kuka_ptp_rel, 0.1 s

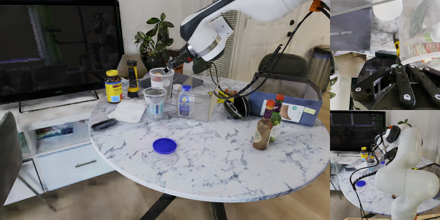R joints -21 63 29 -72 31 177 -63, 895 -29 174, 72 25 -65, -28 96 6, 6. Camera 152 596 460, 69 -56 -46, -63 -77 1

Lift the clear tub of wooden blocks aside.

PTP_REL {A1 0.69, A2 -3.64, A3 -1.63, A4 -1.92, A5 -0.49, A6 -1.60, A7 2.47}
GRIP(0.0)
